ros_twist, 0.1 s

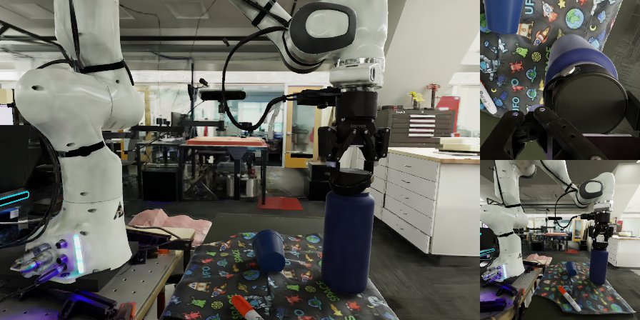R 526 4 224, 0 0 -100, 96 29 0, 71. Camera 343 -540 318, -7 99 -12, 100 7 2

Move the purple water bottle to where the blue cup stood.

twist: {linear: {x: 0.000, y: 0.000, z: 0.000}, angular: {x: 0.00, y: 0.00, z: 0.00}}
gripper: {position: 0.030}
